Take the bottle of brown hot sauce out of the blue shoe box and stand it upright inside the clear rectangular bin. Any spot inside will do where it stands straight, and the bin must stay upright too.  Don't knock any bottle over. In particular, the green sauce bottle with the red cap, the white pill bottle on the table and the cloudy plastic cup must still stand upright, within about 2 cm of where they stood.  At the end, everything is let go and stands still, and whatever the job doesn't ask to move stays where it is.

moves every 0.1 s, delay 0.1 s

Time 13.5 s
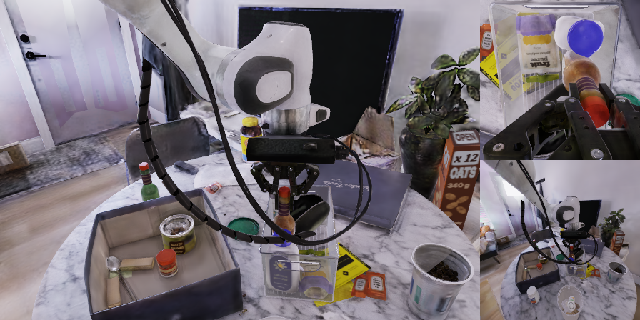C528 R518603393499600497402500517026e440476330

R499516500
R498513500
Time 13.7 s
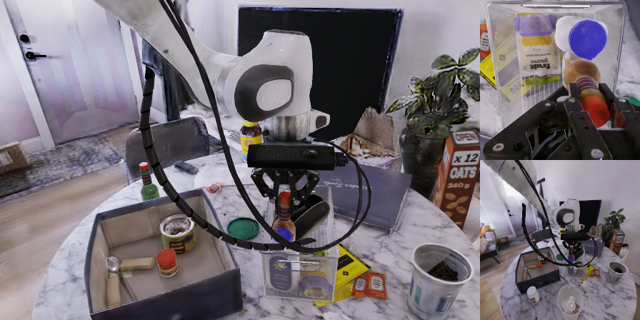C528 R518605393499600497402500517026e441477331

R498513500
R498513500
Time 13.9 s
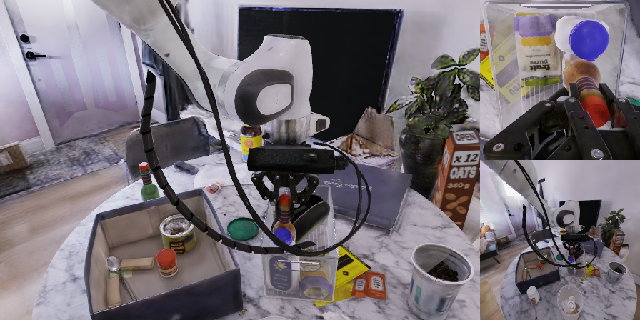C528 R518607393499600497402500517026e441477331

R498514500
R498514500
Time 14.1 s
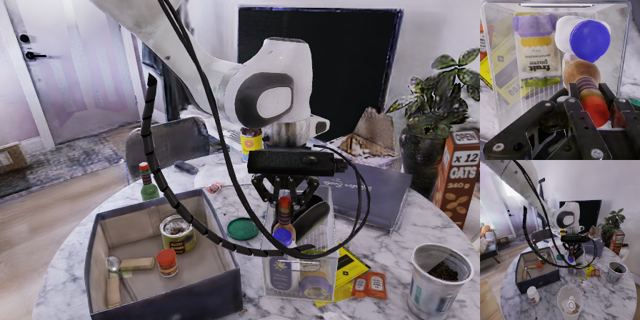C528 R518608393499600497402500517026e442478332

R498511500
R498508500
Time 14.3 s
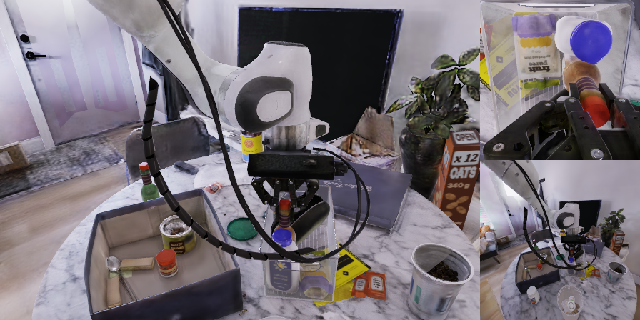C528 R518609393499600497402500517026e442478332

R498505500
R498503501
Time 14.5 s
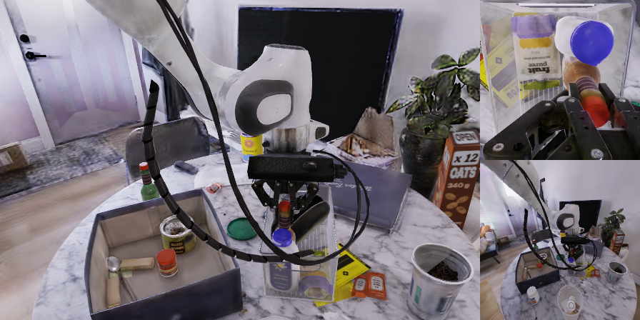C528 R518610393499600497401500517026e442479332

R498502500
R498502499
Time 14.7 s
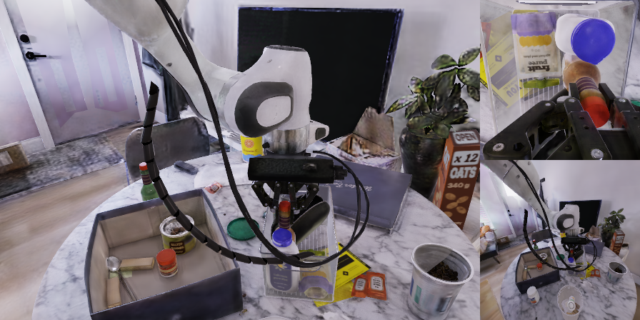C528 R518610393500600499401500517026e443479332

R497501498
R497501498
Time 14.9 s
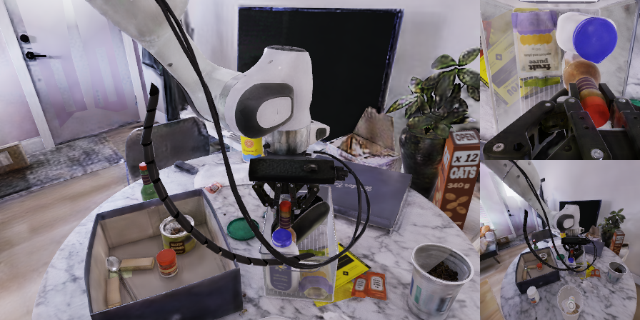C528 R519610393500600499401500517026e443479331

R497501498
R497501498
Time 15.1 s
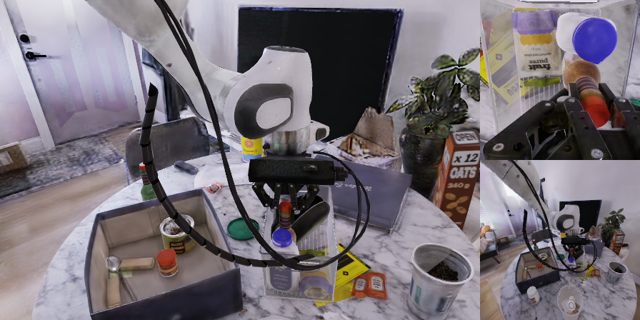C528 R518610393500600500401500517026e443478331

R497501499
R497501499
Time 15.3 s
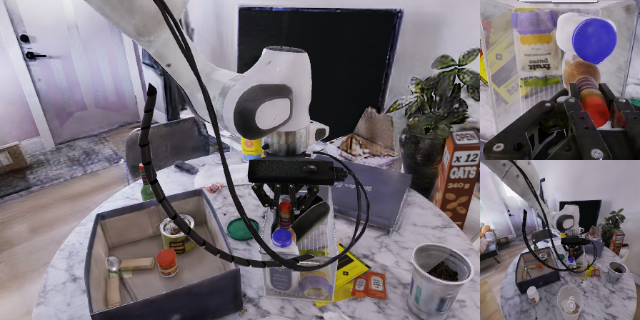C528 R518610393500600500401500516026e443478331

R497501499
R498501499
R498501499
R498501499
R498501499
R498501499
R498501499
R498501499
R498501499
R498501499
R498501499
R498501499
R499501499
R499501499499500500523
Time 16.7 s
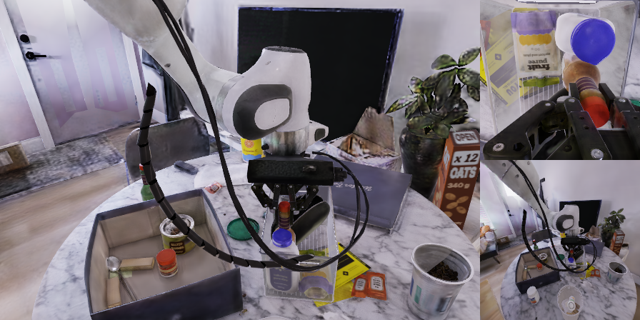C528 R518610393500600500401500516026e443478331

R499501499499500500523
R499501499499500500523
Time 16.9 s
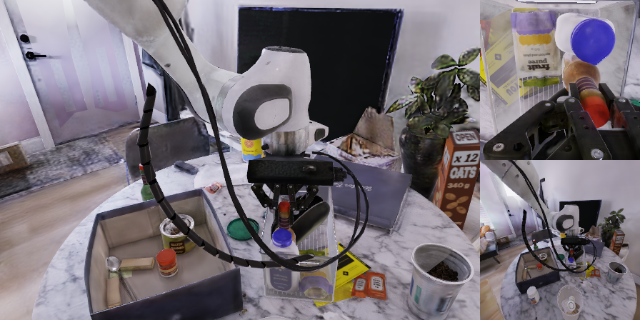C528 R517611392499600499401499516038e443478331

R503498501500501499516
R506495503501501498507
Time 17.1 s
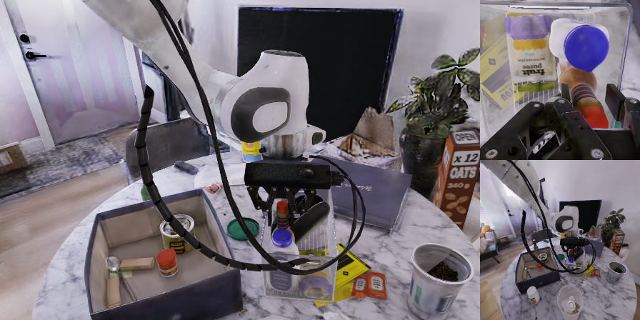C528 R516612392498600499401499516049e442478331

R507495504
R507495503
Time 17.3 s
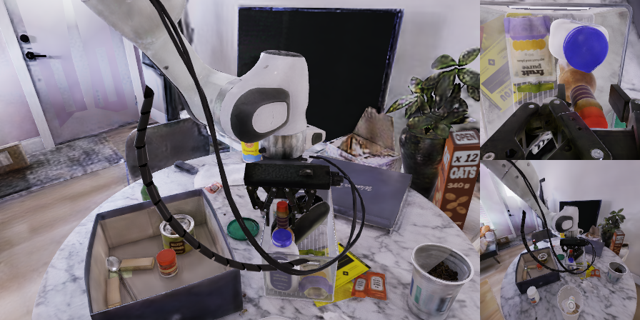C528 R516612392499600499401499516049e442478331

R507496503
R506497502
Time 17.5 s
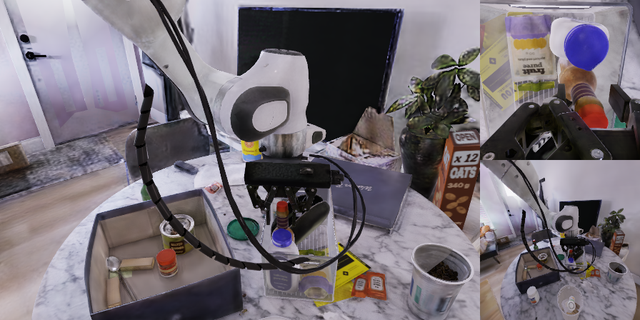C528 R517611393499600499401499516049e442478331

R505499502
R503501501
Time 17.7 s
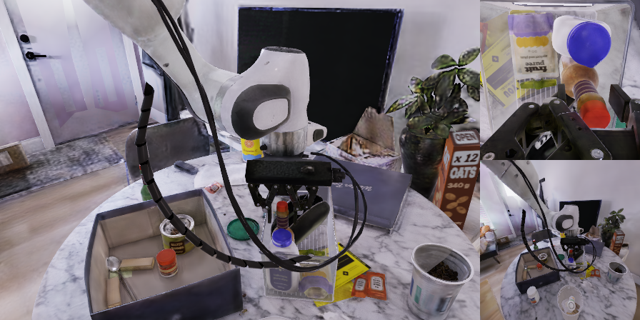C528 R518610393500600500401500517049e442478331

R501501501
R501492500
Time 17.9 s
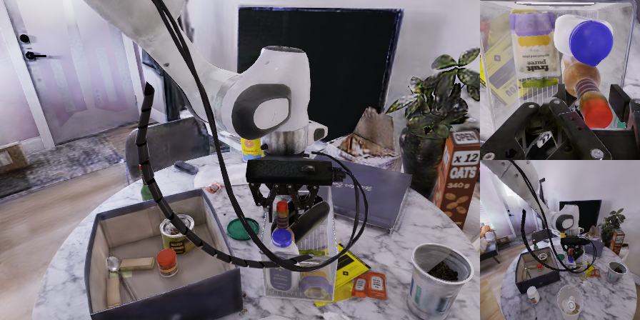C528 R518610393500600500401500517049e442478331

R500482500
R500465500
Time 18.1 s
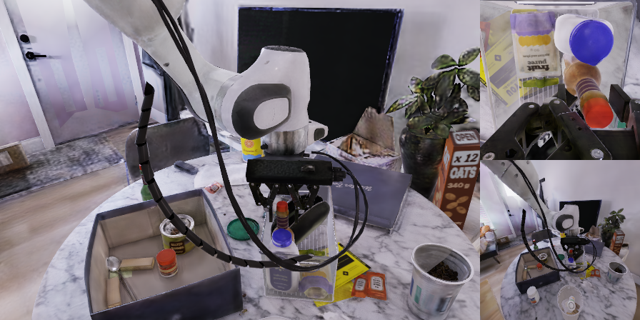C528 R518609393500600500402500517049e442477330

R498450499
R496440497498499502538
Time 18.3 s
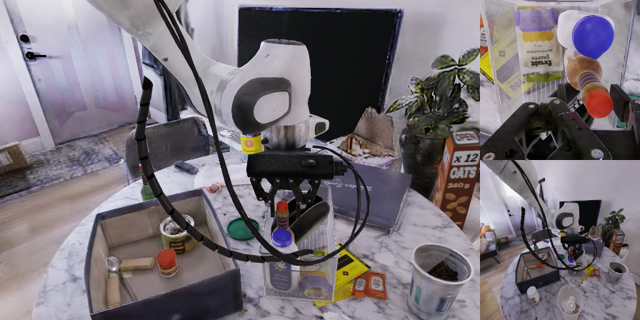C528 R519602394501600502402501518051e440475329

R495436495498499502538
R495443493497499502535
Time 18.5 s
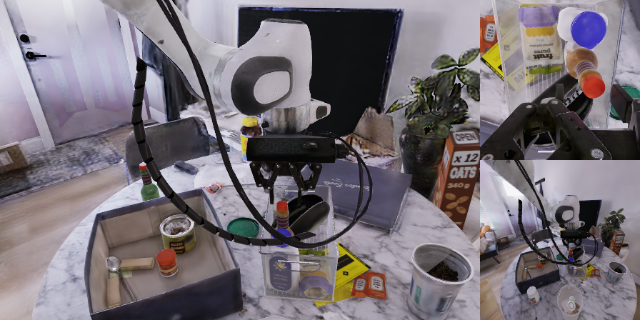C528 R519595395501600502402501517061e438472327

R495453492497499501526
R495472492497499501517
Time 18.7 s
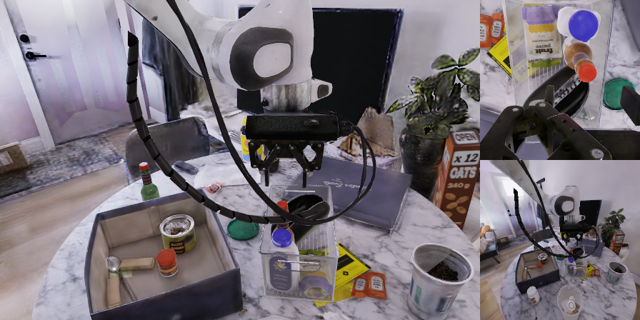C528 R519585395501600502402500517083e435469324

R496488492497499501508
R496498493496499501500
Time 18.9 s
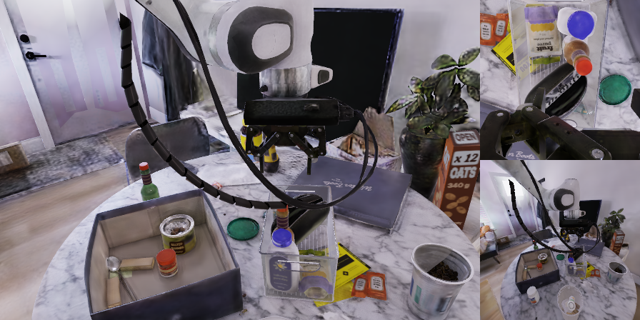C528 R519583395501600503402501517087e435468323

R496502493496499501500
R496503493496499501500
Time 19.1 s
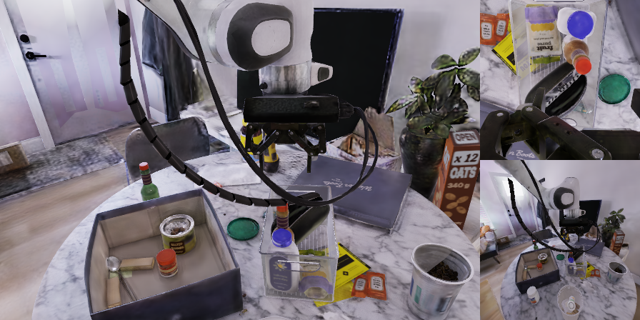C528 R519583395501600502401501517087e434468323

R497502493497500501500
R498502495
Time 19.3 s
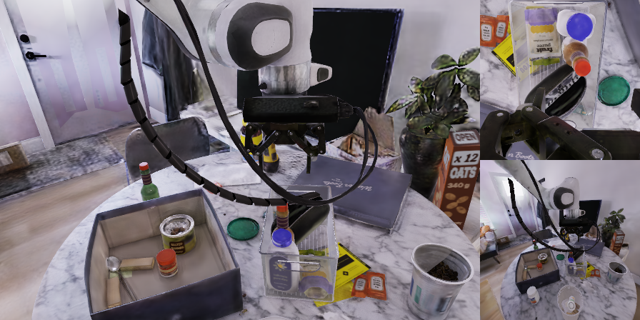C528 R518583394501600501401500517087e434468323

R499501497
R499501498
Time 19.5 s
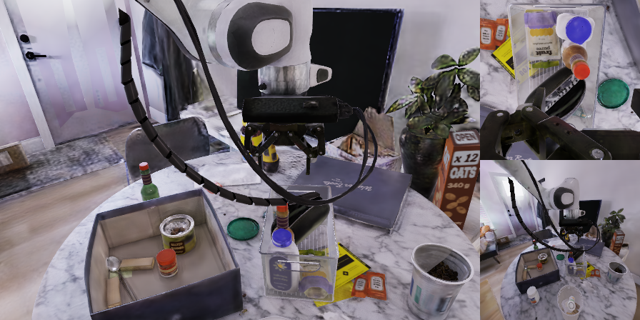C528 R518583393500600500401500517087e434468323

hold
hold
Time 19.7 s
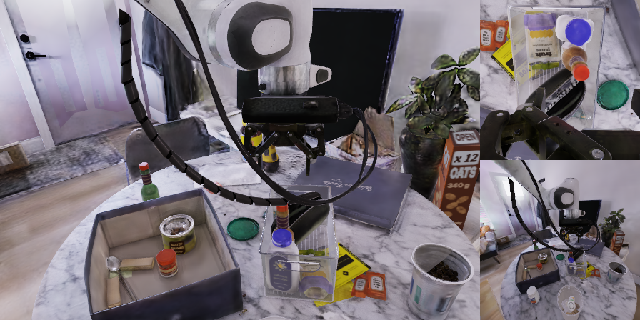C528 R518583393500600500401500517087e434468323

hold
hold
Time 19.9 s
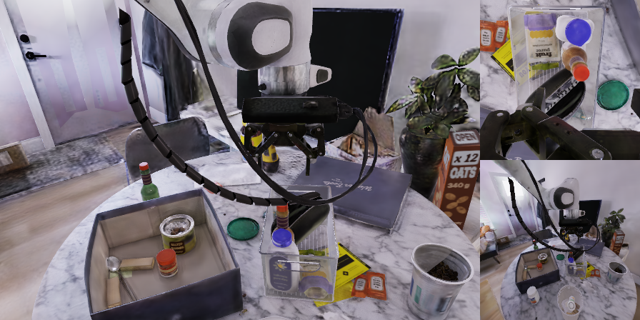C528 R518583393500600500401500517087e434468323

hold
hold
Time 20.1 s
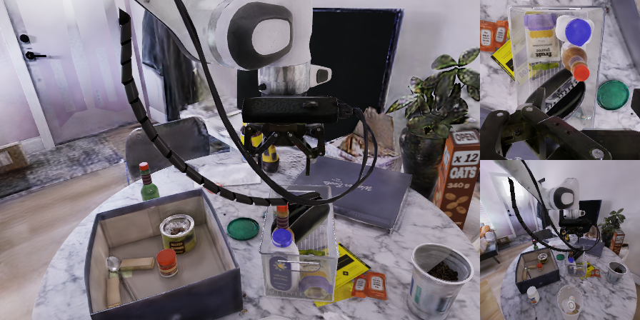C528 R518583393500600500401500517087e434468323

hold
hold
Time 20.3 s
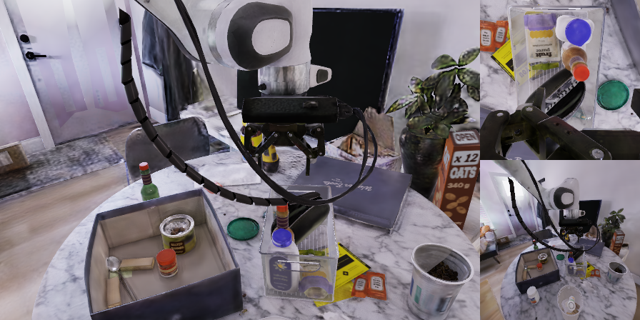C528 R518583393500600500401500517087e434468323

hold
hold
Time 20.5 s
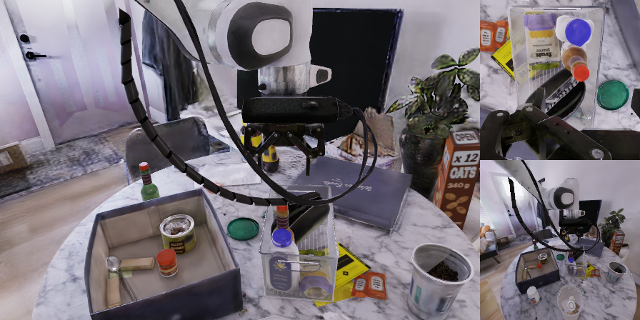C528 R518583393500600500401500517087e434468323

hold
hold
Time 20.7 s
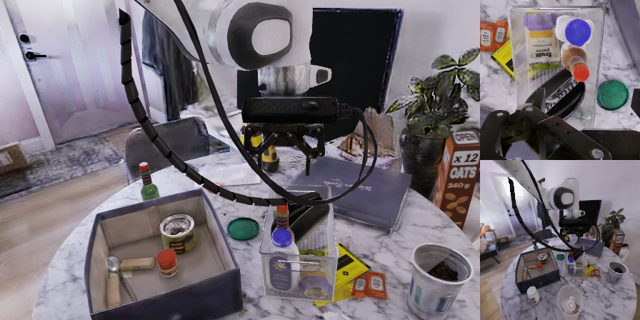C528 R518583393500600500401500517087e434468323

hold
hold
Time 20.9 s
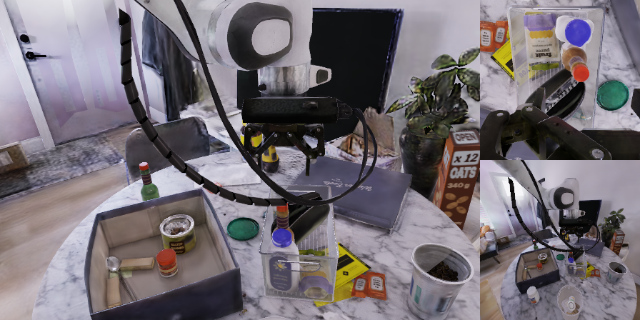C528 R518583393500600499401500517087e434468323

done
